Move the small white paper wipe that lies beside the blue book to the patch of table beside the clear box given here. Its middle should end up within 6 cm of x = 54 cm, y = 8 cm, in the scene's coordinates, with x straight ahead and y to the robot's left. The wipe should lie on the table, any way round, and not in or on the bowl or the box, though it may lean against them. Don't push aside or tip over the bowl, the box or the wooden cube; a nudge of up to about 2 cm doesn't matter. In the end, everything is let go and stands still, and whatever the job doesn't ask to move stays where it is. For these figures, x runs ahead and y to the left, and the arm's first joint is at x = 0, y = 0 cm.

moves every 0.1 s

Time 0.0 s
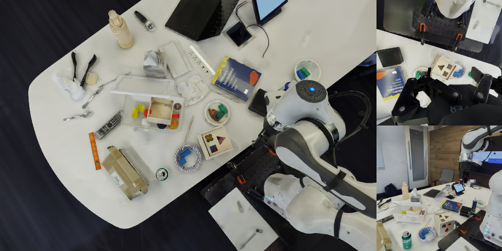C580 R566715277497598481440483422088e635622193

R492507510501502500487
R485514519501505499487
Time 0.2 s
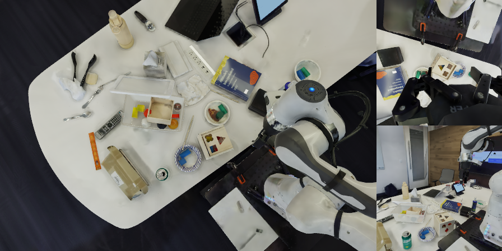C580 R566716278497598482440484422080e635621194

R472525536502509499489
R462534547502512498500
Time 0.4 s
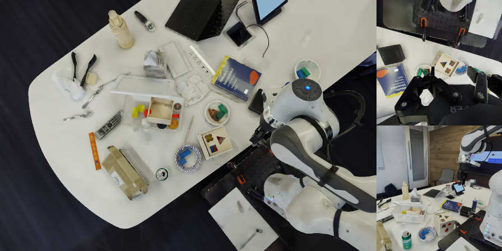C580 R563719283496599484437485424074e631618198

R453541556502514497500
R448545561501516496500
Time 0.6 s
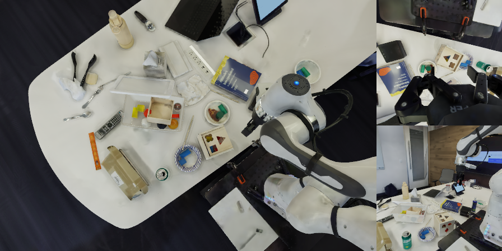C580 R557724291495599487432487428074e624613207

R445548564501516495500
R444549566501517496500
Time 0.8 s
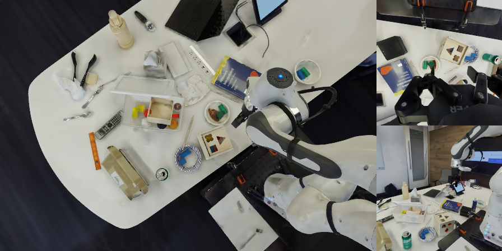C580 R550730300495599489426489434074e614610219

R444549567502517496500
R444549568502517496500
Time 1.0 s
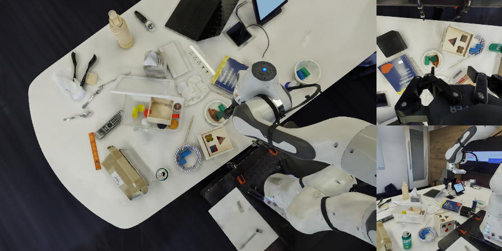C580 R543737309496599490421491440074e603609230

R443549568502517497500
R443549568503517497500
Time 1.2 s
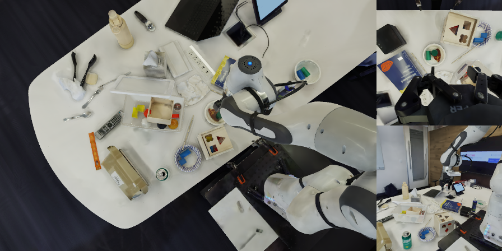C580 R536744318497600492416493446074e593612241

R443551566503517497500
R444553565503517498500
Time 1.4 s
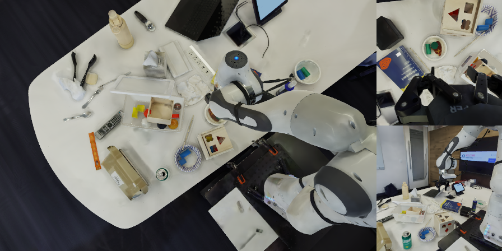C580 R529750327498600494412496453074e584616250

R446558562503517498500
R449563560504517498500
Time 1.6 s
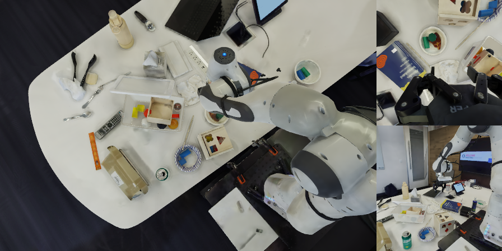C580 R522758336499600496408497460074e575622259

R453570555504516498500
R457574551504515499500
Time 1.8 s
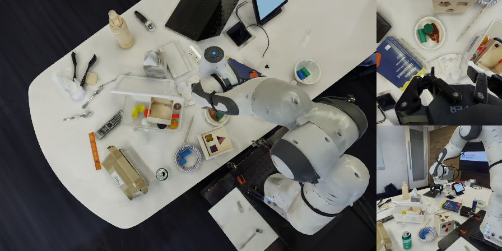C580 R516768343500600498406499467074e568630266

R462577545503511499500
R467579540502507500500
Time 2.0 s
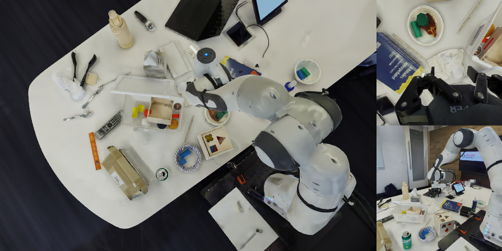C580 R512780348501600499404500471074e561640272

R472572533501504500500
R475565528501503501500
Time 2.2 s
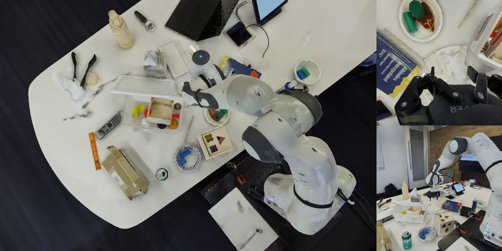C580 R509791352502600499404501472074e557649277

R479550522
R483537518501502502500
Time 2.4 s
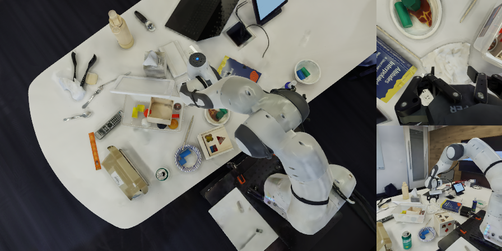C580 R507799355502600499404502472074e554657279

R487521513501502502500
R490508510501502502500
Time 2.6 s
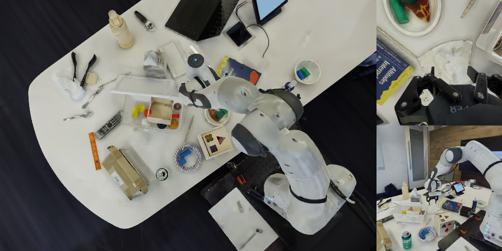C580 R506803356502600500404502472074e553661281

R492501506500502503500
R494497504500502502500
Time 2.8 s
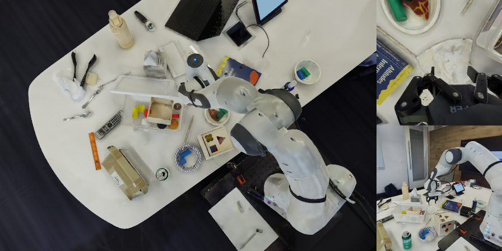C580 R505803357502600500404502472074e553662281

R496497502500502502500
R497498501500502502500
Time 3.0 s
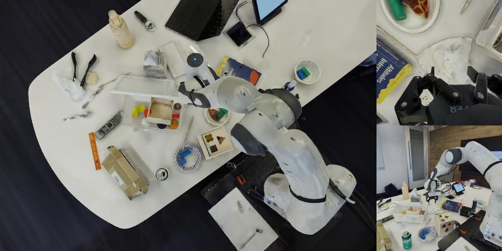C580 R505803358501600500404501473074e553662281

R497499500
R498499499
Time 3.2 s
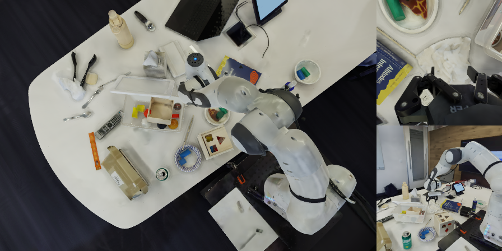C580 R504803358501600500404501473074e553662281

hold
hold
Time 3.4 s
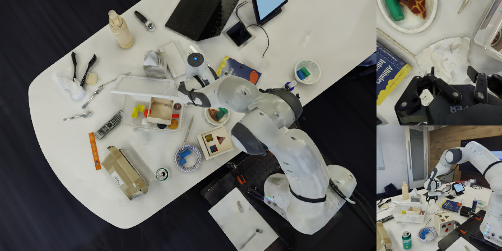C580 R504803358500600500403500474074e553662282

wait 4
R501511502
R500523506500501500500
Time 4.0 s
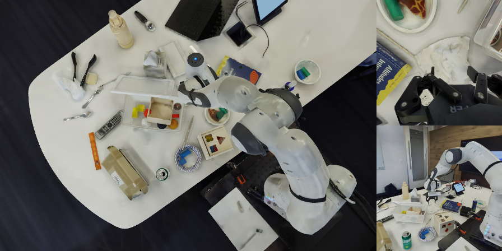C580 R504803358500600500403500474074e553663282

R499535508
R497545511500502500500
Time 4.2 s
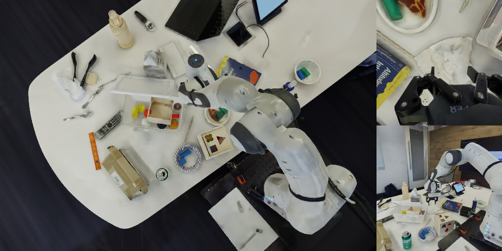C580 R505807358500600500403500475074e553666283

R495546511
R494543510
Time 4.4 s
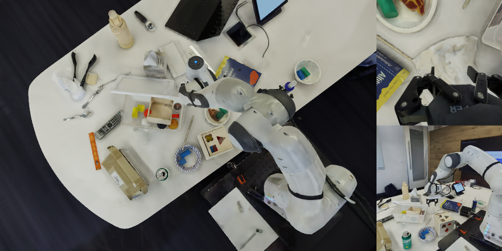C580 R505814359500600499403500476074e552671284

R494535509
R494527508
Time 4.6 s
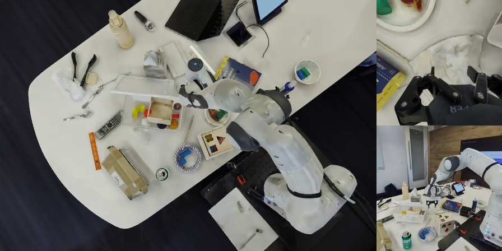C580 R505819359500600499403500476074e552675285

R494517507
R495509506
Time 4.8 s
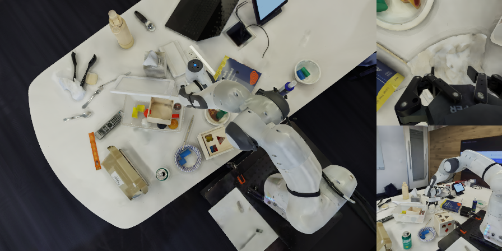C580 R504821359500600500403500476074e551678285

R496505505
R496503504
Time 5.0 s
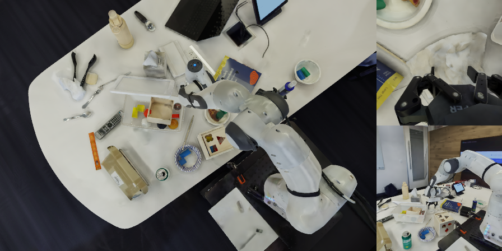C580 R504821360500600500403500476074e551679286

R497502503
R498503503
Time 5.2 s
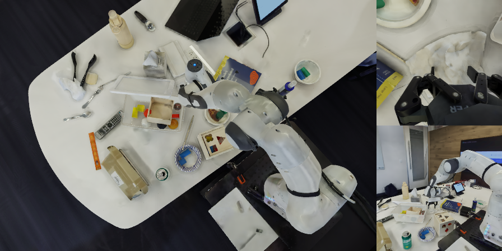C580 R504821360500600500403500476074e551679286

R499503502
R500503501
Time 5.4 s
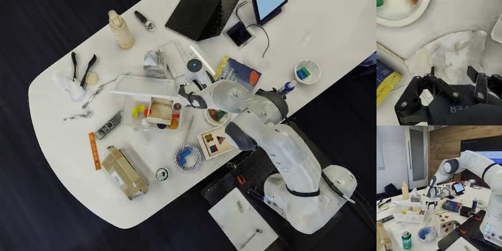C580 R503822361500600500403500476074e551679286

hold
hold
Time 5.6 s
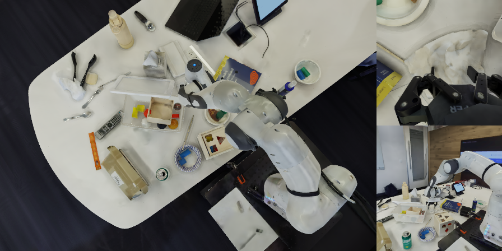C580 R503822361500600500403500476074e551680286

hold
hold
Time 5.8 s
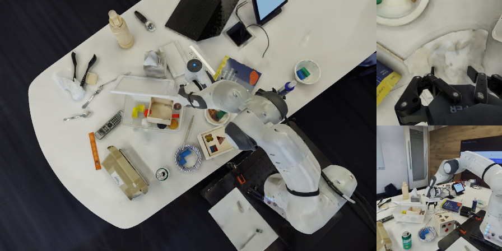C580 R503822361500600500403500476074e551680286

R500499499
R501499498
R501499498
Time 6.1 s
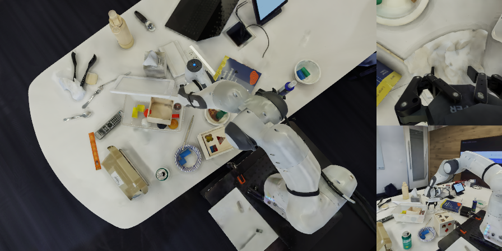C580 R503822361500600500403500476074e551680286

hold
hold
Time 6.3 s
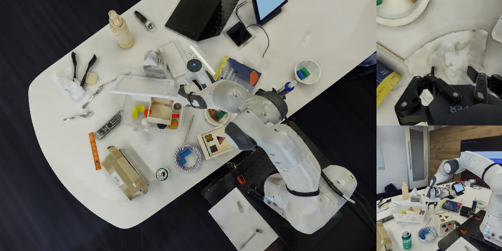C580 R503822361500600500403500476074e551680286

R500499499500500500460
R500499499500500500460
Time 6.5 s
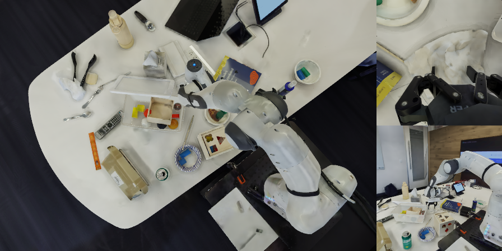C580 R503822361500600500403500476067e551680286

R500499499500500500460
R500499499500500500460
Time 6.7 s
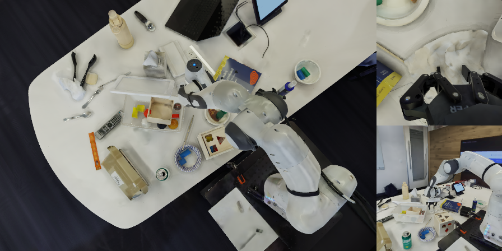C580 R503822361500600500403500476047e551680286

R500499499500500500460
R500499499500500500460
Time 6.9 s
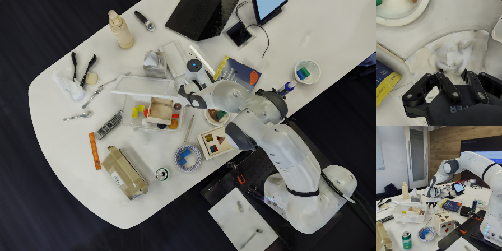C580 R503822361500600500403500476041e551680286

R500499499500500500460
R500499499500500500460
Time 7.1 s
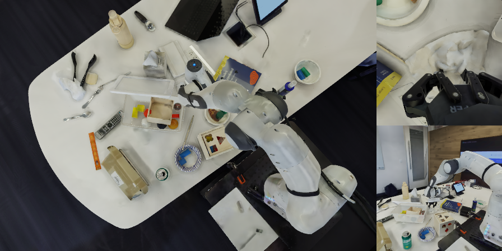C580 R503822361500600500403500476041e551680286

R500499499
R500499499
R500499499
hold
R500499499
R500499499
R500498500
R501499500
R501499500
hold
R505489499
R508479498
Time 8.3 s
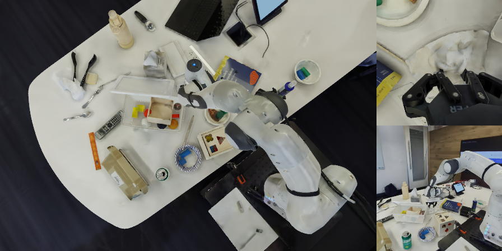C580 R503822361500600500403500476041e551679286

R519467493
R529459490
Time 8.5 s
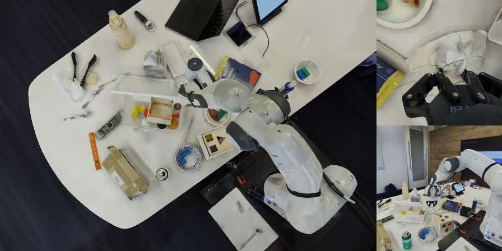C580 R505818360500600500403500477041e552675285

R534462484500495500490
R536467480500491500490
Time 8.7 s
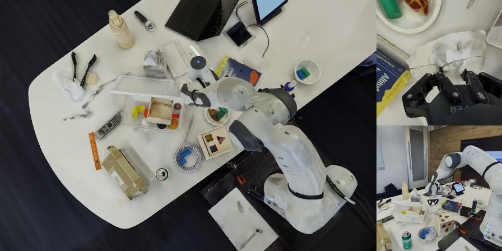C580 R509812358500600499403500476041e554668284

R527479483501491500490
R517488488501493500490
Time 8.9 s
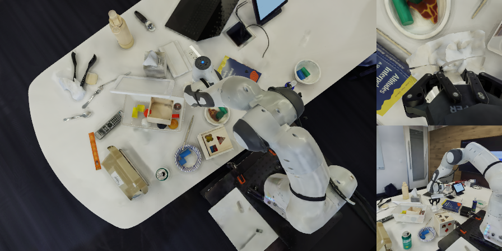C580 R513809355501600498404500473041e555663283

R508494494501495501490
R503498499502497501490
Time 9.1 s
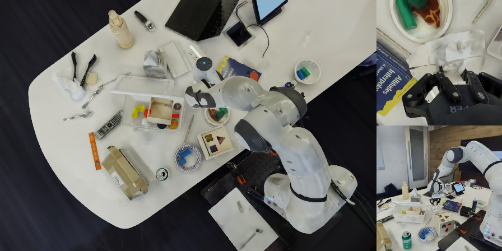C580 R514808354501600498404500471041e556661283

R501499503502497501490
R500500505502497501490
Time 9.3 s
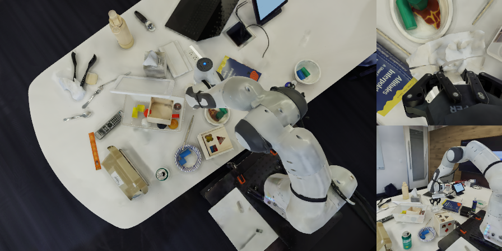C580 R514808353501600498404500471041e556660283

R500500505
R500500504
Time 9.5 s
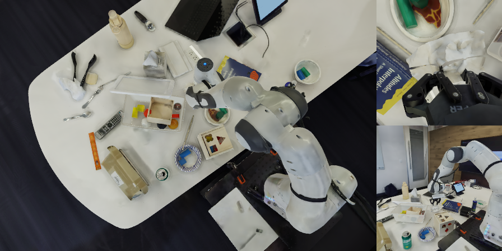C580 R514808354500600499405500470041e556660283

R500500503
hold
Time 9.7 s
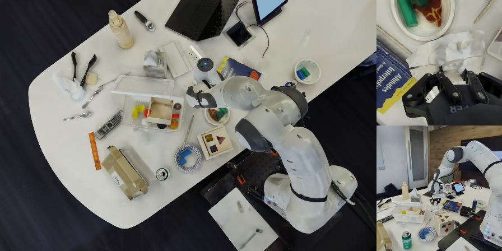C580 R514808354500600500405500469041e556660283

hold
hold
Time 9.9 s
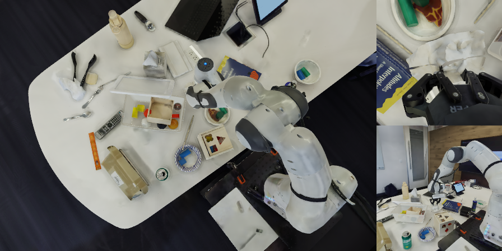C580 R514808354500600500405500469041e556660283

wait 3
R507496489500490500490
R514492478500479500490
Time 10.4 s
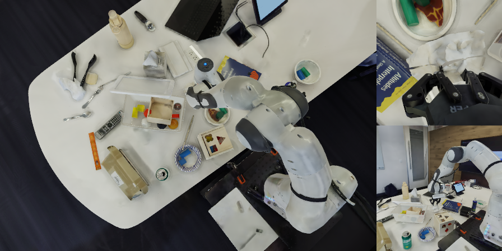C580 R515808354500600500407500464041e557660283

R516489458500466500490
R516487443499457501490
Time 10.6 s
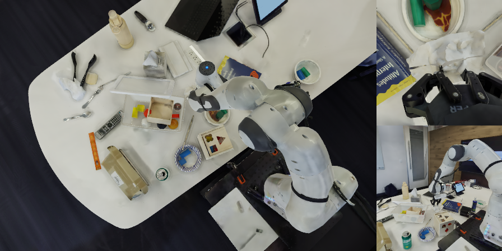C580 R516807349500600500415500448041e558657283

R507488435496454504490
R499490434494454506490
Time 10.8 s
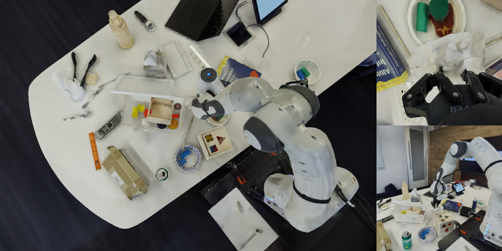C580 R516807339499600498430497429041e561652282

R492494438491459507490
R487499443490463507490
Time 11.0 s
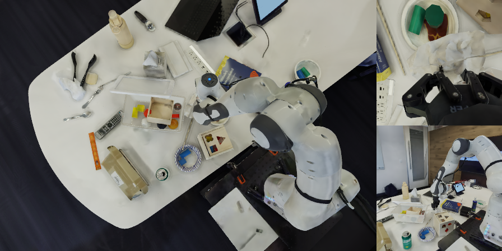C580 R514806329496600492447491415041e564650283

R484510453492476505490
R482521460494487502490
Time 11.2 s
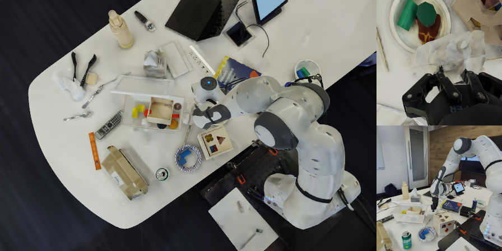C580 R511806322494599488459486410041e566650284

R484530472497494500490
R485538482
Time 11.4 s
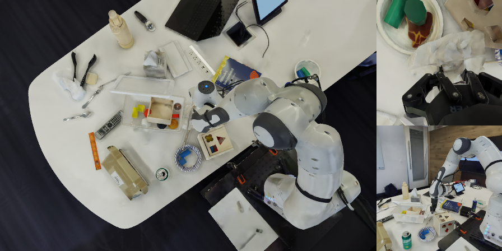C580 R508809317494599486462484409041e565651284

R489538492
R491536498
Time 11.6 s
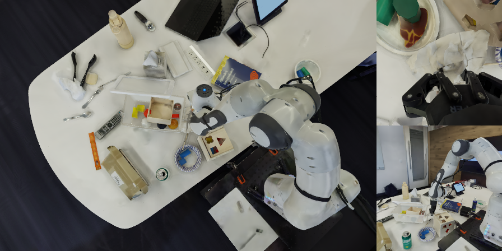C580 R507813314494599485464484408041e563654285

R494528503
R497520506
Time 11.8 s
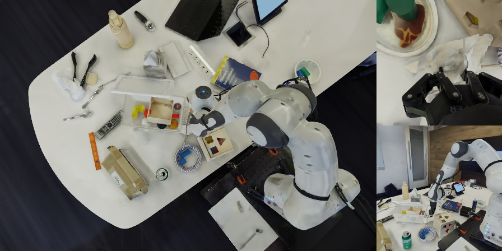C580 R506815313494599484464483408041e562656285

R498514508
R498511508
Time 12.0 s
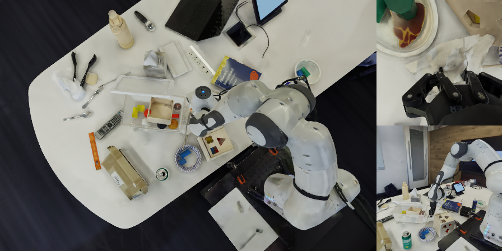C580 R506816313493599484464483408041e562657286

R499511508
R499511507
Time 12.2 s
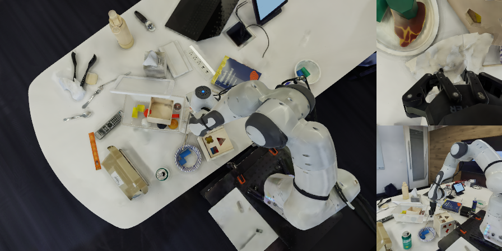C580 R506816314494599485464484408041e561657286

R499510506
R499508504
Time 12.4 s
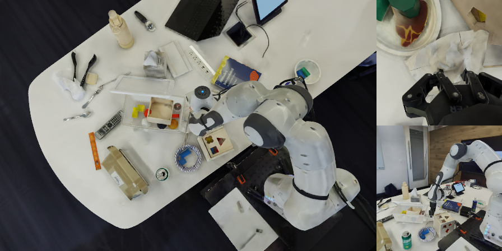C580 R506818315494599485464484408041e561659286

R499505502
R499501501
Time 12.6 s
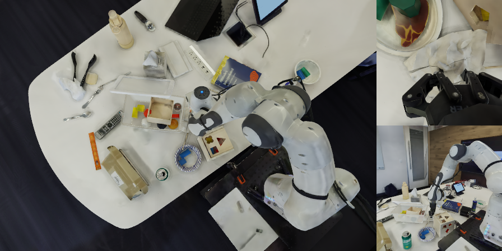C580 R506819315495599486463485408041e560660286

hold
R499498500
